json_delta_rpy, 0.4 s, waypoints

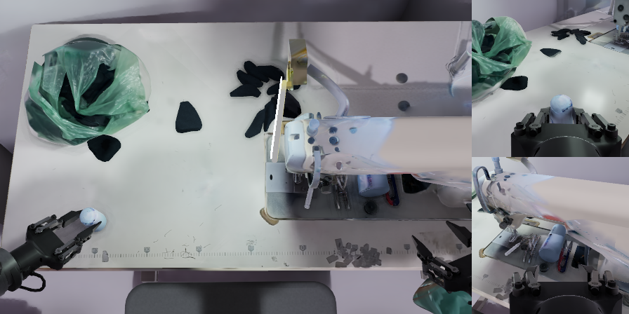R 296 -350 141, 74 29 -61, 36 -93 0, 66. L 350 254 40, 60 -60 -52, -70 -71 0, 35. Camera 110 -16 1091, 32 0 -95, -1 -100 0

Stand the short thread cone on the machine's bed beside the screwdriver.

{"right": {"position": {"x": 0.3, "y": -0.1, "z": 0.1}, "rotation": {"roll": 0.0, "pitch": 0.0, "yaw": -0.1}, "grip": 0.75}, "left": {"position": {"x": 1.9, "y": -3.0, "z": 4.6}, "rotation": {"roll": 0.0, "pitch": 0.0, "yaw": 0.5}, "grip": 0.00}}
